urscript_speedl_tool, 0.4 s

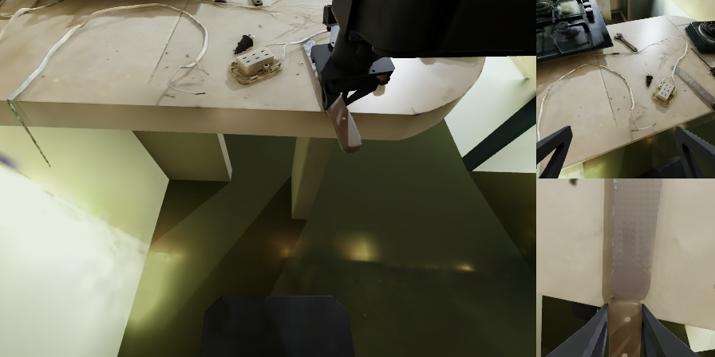R 113 287 323, -2 99 14, 98 -1 18, 30. L -239 38 321, 32 57 76, 92 0 -38, 99. Base. Camera 304, -1 86 51, 100 1 0

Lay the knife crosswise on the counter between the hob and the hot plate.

speedl(in_tool([-0.080, 0.022, -0.017, -0.01, 0.00, -0.02]), a=5) # right
rq_move(255) # right
speedl(in_tool([0.000, 0.000, 0.000, 0.00, 0.00, 0.00]), a=5) # left
rq_move(2) # left
set_base([0.000, 0.000, 0.000])
